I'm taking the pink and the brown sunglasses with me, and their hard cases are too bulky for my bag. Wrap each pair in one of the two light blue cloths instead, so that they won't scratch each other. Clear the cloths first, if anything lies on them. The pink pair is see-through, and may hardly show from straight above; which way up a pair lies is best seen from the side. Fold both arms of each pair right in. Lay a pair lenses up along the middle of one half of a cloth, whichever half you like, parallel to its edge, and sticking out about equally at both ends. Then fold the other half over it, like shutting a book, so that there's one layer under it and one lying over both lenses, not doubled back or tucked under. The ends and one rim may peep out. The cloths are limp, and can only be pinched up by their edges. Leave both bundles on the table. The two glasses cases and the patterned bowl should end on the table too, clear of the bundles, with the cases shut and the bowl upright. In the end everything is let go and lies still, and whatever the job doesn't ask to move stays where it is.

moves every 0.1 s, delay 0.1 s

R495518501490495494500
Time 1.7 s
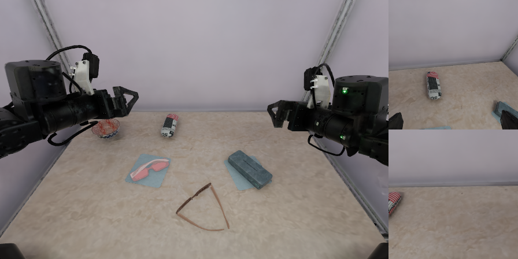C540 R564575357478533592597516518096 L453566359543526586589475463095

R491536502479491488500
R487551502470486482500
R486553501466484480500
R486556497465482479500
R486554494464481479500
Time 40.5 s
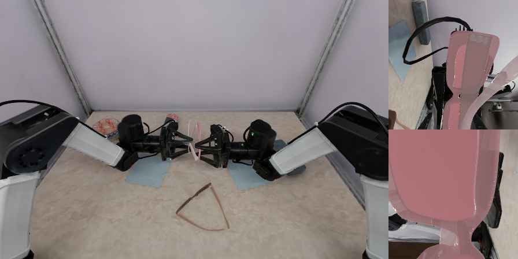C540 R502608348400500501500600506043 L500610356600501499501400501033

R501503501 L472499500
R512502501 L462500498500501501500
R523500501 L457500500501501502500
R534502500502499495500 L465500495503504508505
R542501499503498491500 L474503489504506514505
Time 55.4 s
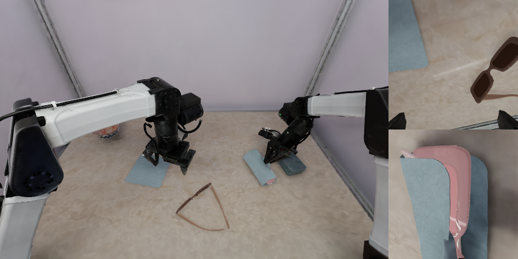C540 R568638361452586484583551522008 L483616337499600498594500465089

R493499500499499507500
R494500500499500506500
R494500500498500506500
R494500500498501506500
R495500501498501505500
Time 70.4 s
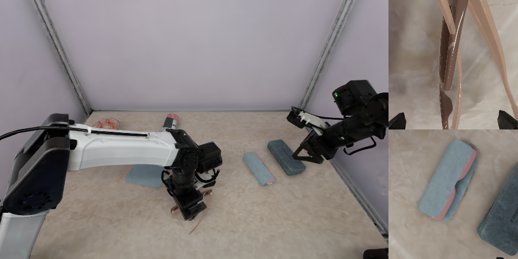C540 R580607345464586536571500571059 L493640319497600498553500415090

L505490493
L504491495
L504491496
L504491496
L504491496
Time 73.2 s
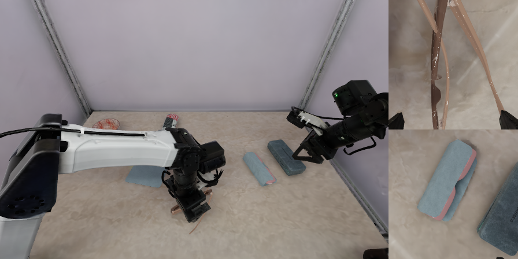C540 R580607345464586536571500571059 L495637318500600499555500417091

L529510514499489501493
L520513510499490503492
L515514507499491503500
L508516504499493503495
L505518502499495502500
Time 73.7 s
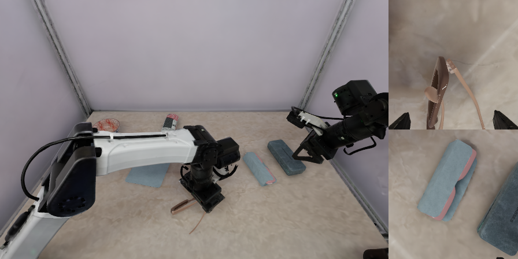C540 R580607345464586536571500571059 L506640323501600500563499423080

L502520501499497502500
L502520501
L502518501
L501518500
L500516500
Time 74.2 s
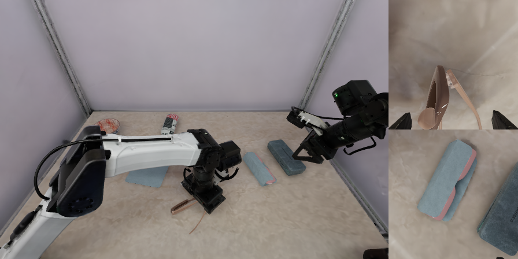C540 R580607345464586536571500571059 L506643323500600499565500424078

L499515500
L498513500499502502480
L496513500499504502480
L495513501499509502475
L493512501500514502487
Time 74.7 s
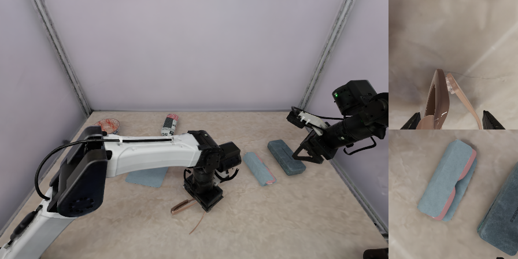C540 R580607345464586536571500571059 L506644323500600499565500424056

L493509503500517501481
L493507504500519501488
L495502506500518500484
L495499508501516499491
L495499508501511500494
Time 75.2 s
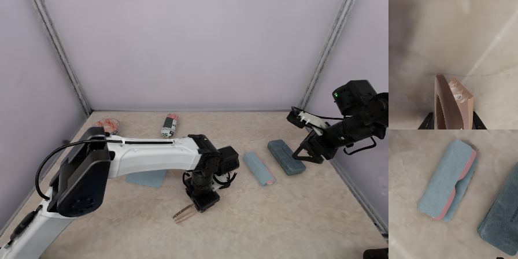C540 R580607345464586536571500571059 L505647323498600498550499413031

L495499507501507500500
L496499506501504500500
L496499506
L496499506
L496499505
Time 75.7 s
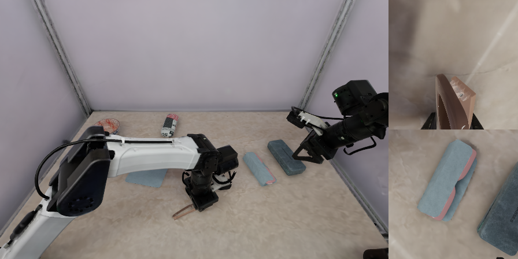C540 R580607345464586536571500571059 L504647323498600498543499410028

L496499505
L496499505
L497499504
L498499503
hold
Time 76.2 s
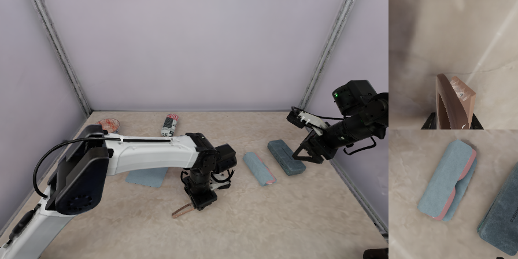C540 R580607345464586536571500571059 L504647324499600497543498410028

hold
hold
L500499500501500500495
L500499500501500500495
L500499500501500500495
L501499500500500500506
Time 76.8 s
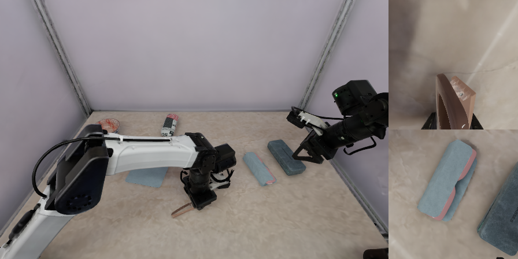C540 R580607345464586536571500571059 L503647324499600498543499410028

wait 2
L502499499
L502499499
L502499499
L502499500
L502499500
L502499500
L502499500
hold
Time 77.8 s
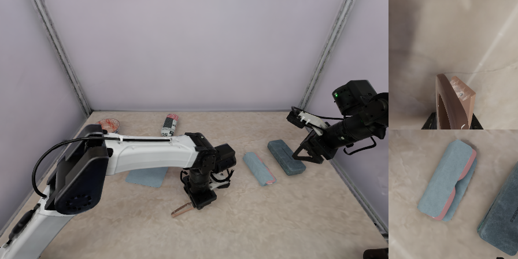C540 R580607345464586536571500571059 L503647325499600499543499410028

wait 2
L499502499
L499502499
L499502499
L500502499
L499502500
L499502500
L500502500
L500502500
L500502500
hold
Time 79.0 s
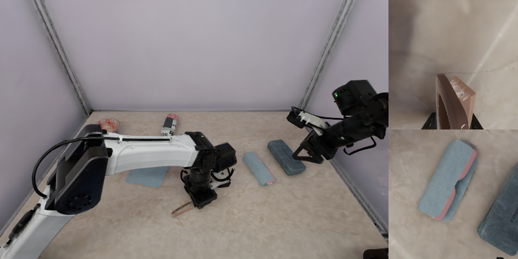C540 R580607345464586536571500571059 L504646325499600499543499410028

hold
hold
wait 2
L500490500
L500480500
L497473502501499501500
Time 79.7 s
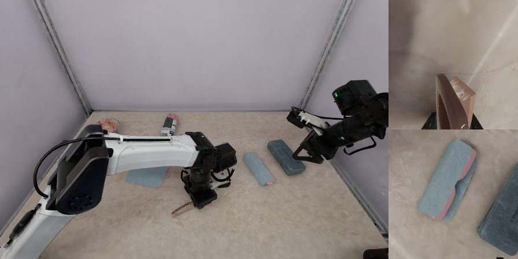C540 R580607345464586536571500571059 L504646325499600499543499410028

L492470504502498502500
L478474511504493505500
L467476519506488508500
L452478533510481511500
L441477542514476513500
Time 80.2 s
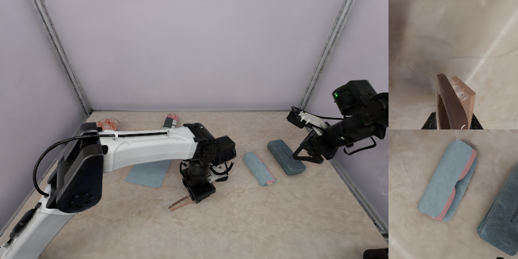C540 R580607345464586536571500571059 L500641328494600500547503412028

L433477548517472514500
L428479548518471516500
L428482548519471517500
L428484547519471518500
L427484546519471519500
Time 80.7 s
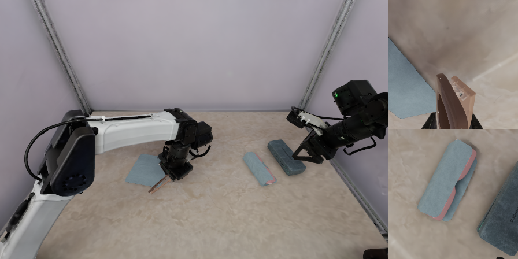C540 R580607345464586536571500571059 L478638346475596510571526434028

L426485546518471520500
L431489543517473520500
L437493540515475519500
L449501531512480517500
L458504522509485516500
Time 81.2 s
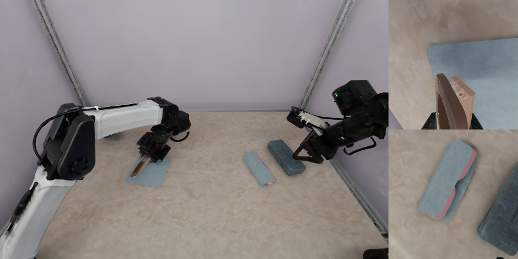C540 R580607345464586536571500571059 L454635364453587514581549468028

L472507513506490513500
L482509507504494510500
L489510503503497508500
L492511501501499506500
L493508502502500505500
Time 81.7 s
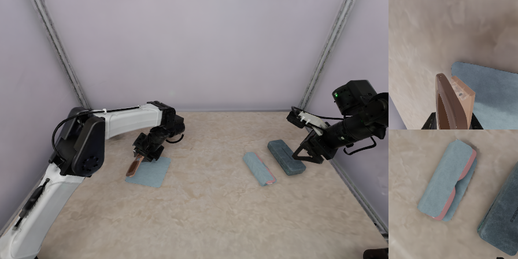C540 R580607345464586536571500571059 L447640368443582511579557478028

L493507502501500505500
L494504502502500504500
L493503501502500504500
L493501502502500504500
L493500501502500504500
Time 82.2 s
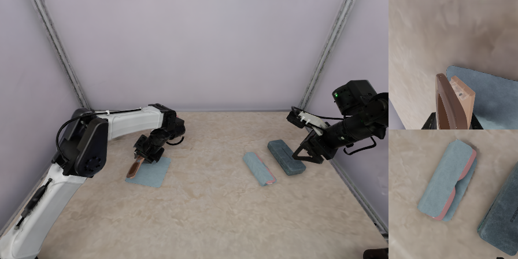C540 R580607345464586536571500571059 L447643368443581510579558478028

L493500501502500504500
L493500501502500504500
L493500500501500504500
L495499500
L497499500
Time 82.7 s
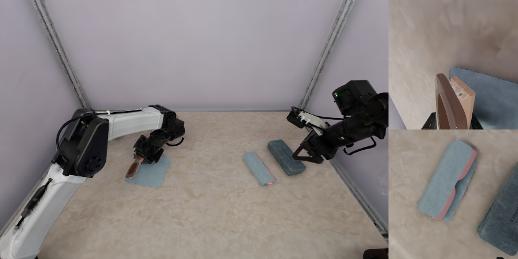C540 R580607345464586536571500571059 L446643368441580512577560479028

L498499500
hold
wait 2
L500500497
L500500496
L500500496499500500514
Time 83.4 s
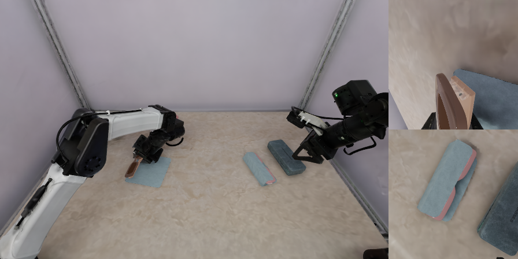C540 R580607345464586536571500571059 L445643368440579512576561479028

L500499497500500500509
L501498499501500499506
L502498499
L503498499
L504498499
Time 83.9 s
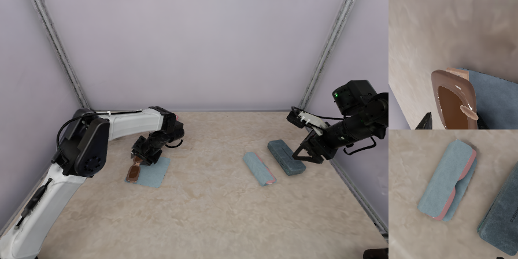C540 R580607345464586536571500571059 L444643368438578512575563479037

L504498500
L504497500
L504496500
L510496499
L515495498
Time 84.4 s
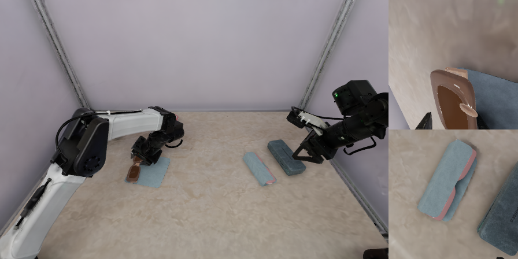C540 R580607345464586536571500571059 L444643368439578512575562479037

L521495497502500497500
L524496496503500498500
L525500492502501499500
L525503491502501499500
L525505491500500496500
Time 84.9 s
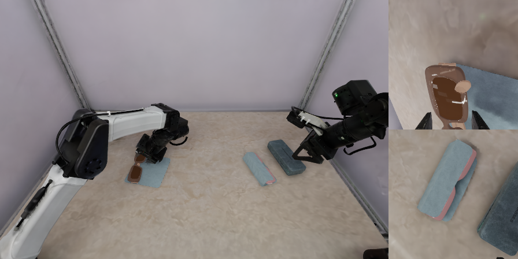C540 R580607345464586536571500571059 L450640367443581515579559483037

L524507490499500494500
L527505488495500485500
L530504485492500477500
L535500483490501469500
L539492484490501463500
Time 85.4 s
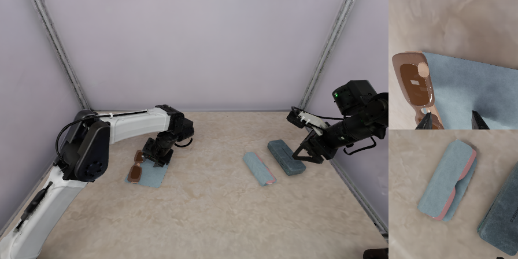C540 R580607345464586536571500571059 L458643362454588511586548482037

L541488488491502462500
L538490491492502463500
L529495495493502471500
L523498497494502478500
L519498501497503485500
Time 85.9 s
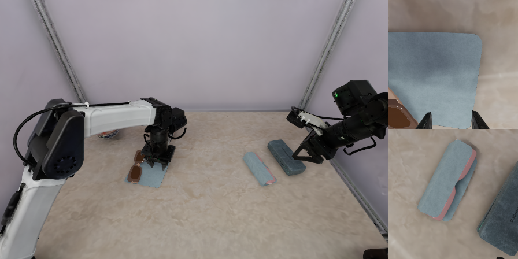C540 R580607345464586536571500571059 L468640356489599500597510480037

L514497502499503490500
L508496503500502494500
L505495504501502496500
L504494505502502497500
L503494505502502497500
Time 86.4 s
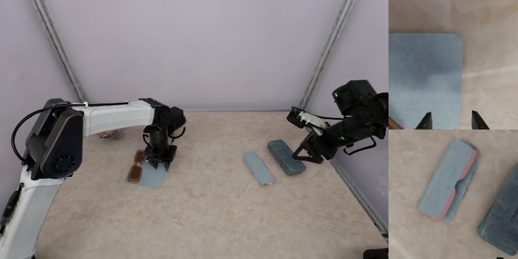C540 R580607345464586536571500571059 L471641355497600497598502479037

L503494505502501497500
L502495504
L501497502
hold
hold
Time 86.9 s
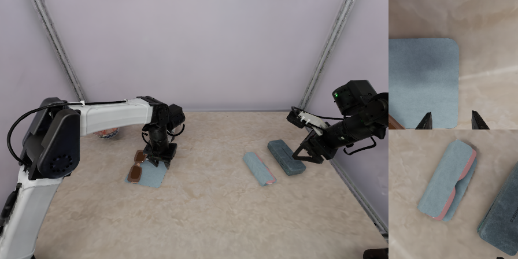C540 R580607345464586536571500571059 L472639356500600499598500478037

hold
hold
L474489497499495501516
L448477495499491501516
L429467494500487501530
L424461497501485500520
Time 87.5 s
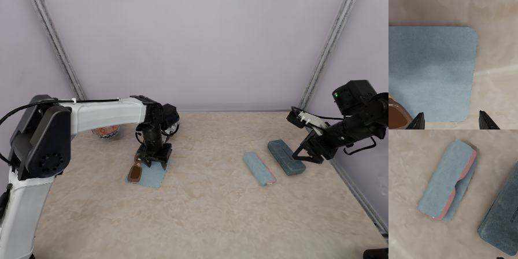C540 R580607345464586536571500571059 L464637355500600498599500483055

L447477497501490500513
L469499493498495502500
L488515492496500503500
L498520493496502503500
L501514497497502502500
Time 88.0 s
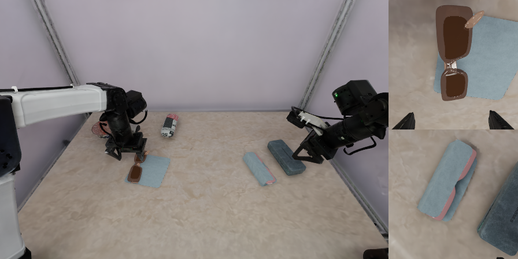C540 R580607345464586536571500571059 L446627355501600500600499496071

L502511499
L502510499
L502510498
L503510498
L502510498
L501510498
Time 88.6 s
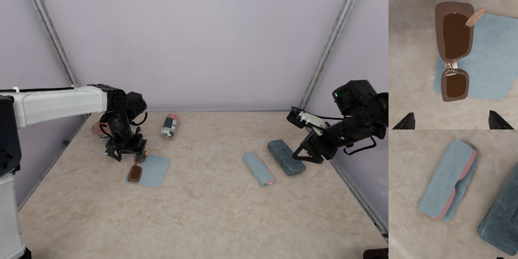C540 R580607345464586536571500571059 L446628355501600500600499496071

L501508498
L501504499
hold
hold
hold
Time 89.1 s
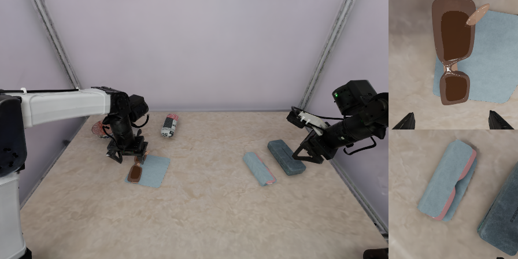C540 R580607345464586536571500571059 L446630354500600498600500495071

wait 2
L500513498
L501525496
L501535496
L502536500
L503527506503500499500
L504518508504500498500
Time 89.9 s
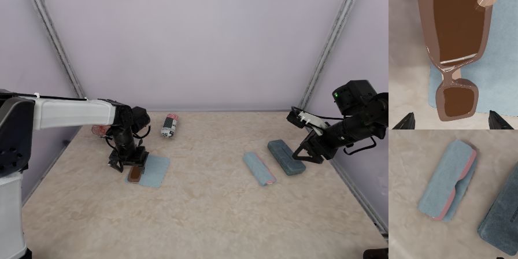C540 R580607345464586536571500571059 L445641351498600495600501494071

L504507509504500498495
L503502506503499498495
L502500505502499499494
L501500503501499500494
L500500502501499500494
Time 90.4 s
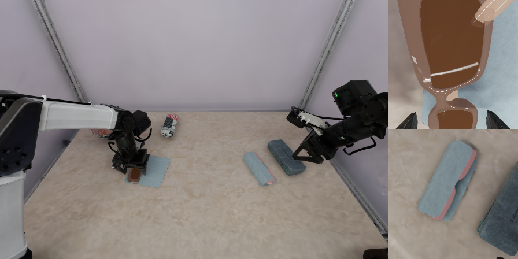C540 R580607345464586536571500571059 L446644353500600498600500494065

L500500501500499500494
L500499501501500500494
L500499501500500500494
L500499501500500500494
L500499500500500500494
